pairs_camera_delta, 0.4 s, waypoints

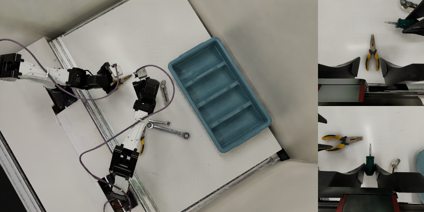R -79 -89 1298, -24 -54 81, 94 -33 5, 34. L -230 -134 1298, 60 -27 76, 50 86 -9, 70. Camera 1340, 0 -12 -99

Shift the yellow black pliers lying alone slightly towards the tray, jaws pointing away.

R: position x=+0 y=-2 z=-2 rotation rx=+0.9 ry=-0.2 rz=-0.5 grip=-34 | L: position x=+1 y=+0 z=-1 rotation rx=+0.1 ry=+0.2 rz=+0.0 grip=-1
